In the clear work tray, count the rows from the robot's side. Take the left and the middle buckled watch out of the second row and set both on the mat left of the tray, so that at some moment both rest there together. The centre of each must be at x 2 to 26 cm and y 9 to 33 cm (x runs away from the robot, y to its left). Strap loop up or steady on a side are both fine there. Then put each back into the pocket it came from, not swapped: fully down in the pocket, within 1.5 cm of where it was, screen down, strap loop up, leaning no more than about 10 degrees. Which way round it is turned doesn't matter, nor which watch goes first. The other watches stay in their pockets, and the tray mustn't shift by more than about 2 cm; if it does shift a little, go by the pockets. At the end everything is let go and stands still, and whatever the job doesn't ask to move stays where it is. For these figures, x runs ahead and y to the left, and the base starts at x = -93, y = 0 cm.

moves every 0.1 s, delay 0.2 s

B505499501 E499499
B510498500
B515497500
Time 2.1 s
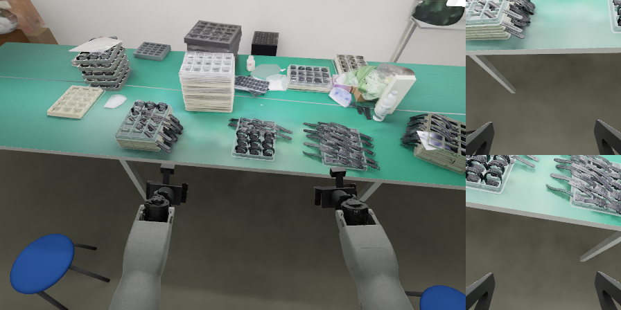C551 R591684364506563577599488501089e583651214 L444683365490563577599516499089e455651214 E500551

B518495500
B519495500
B519495500
B519495500
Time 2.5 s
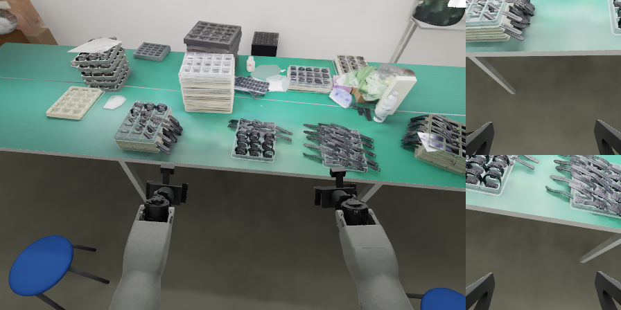C551 R589689364507563577599488500089e579656214 L443688366492563577599516498089e451656216 E500551

B519495500
B519495500
B519495500
B519495500
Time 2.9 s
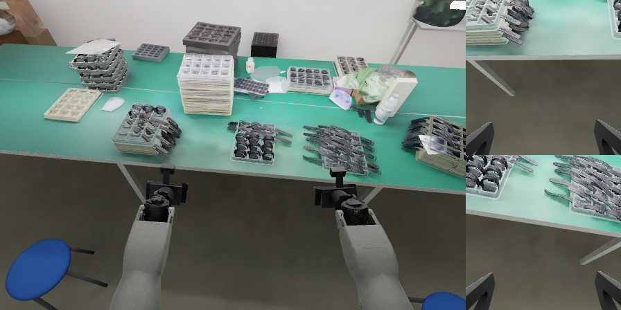C551 R594689362507563577599488500089e584656211 L448688364491563577599516498089e456656213 E500551

B519494500
B519494500
B520494500
B520495500
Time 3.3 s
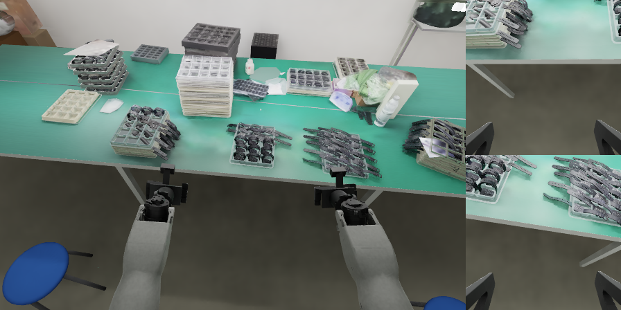C551 R587686364508563577599488499089e575653214 L441685368493563578599516497089e447653218 E500551

B520495500
B519495500
B519495500
B519495500
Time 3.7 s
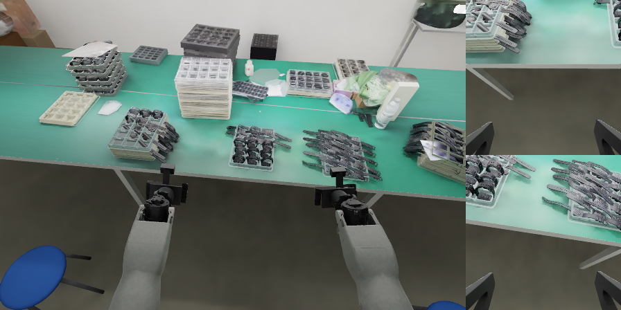C551 R588682356508563577599488500089e577649206 L442681359492563578599516498089e450649208 E500551

B519495500
B519495500
B519495500
B519495500
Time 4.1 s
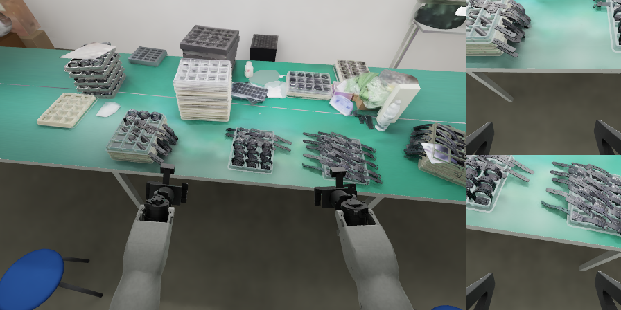C551 R587684362507563577599488500089e577651212 L441683364491563577599516498089e450651213 E500551

B519495500
B519495500
B519495500
B519495500
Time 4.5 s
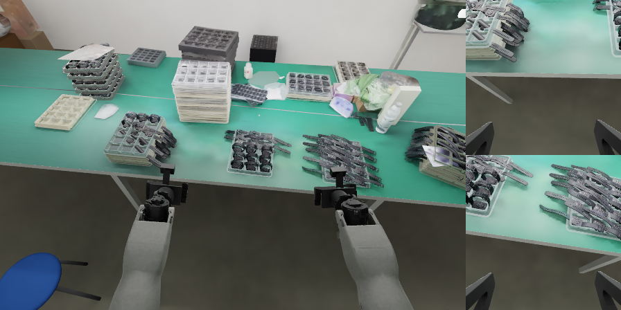C551 R587682363508563577599488500089e576649212 L440681366492563578599516498089e448649215 E500551

B519495500
B520494500
B520494500
B520494500
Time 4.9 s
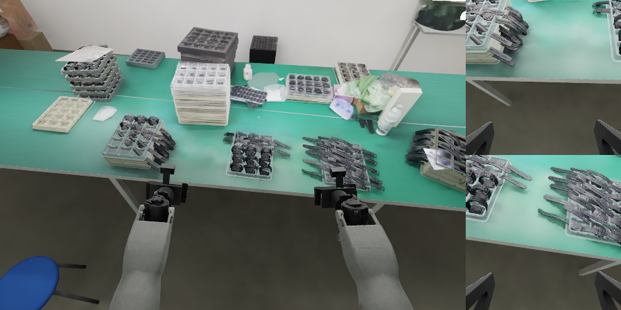C551 R592682361507563577599488500089e582649210 L446680363491563577599516498089e454649212 E500551

B519495500
B519495500
B519495500
B519495500
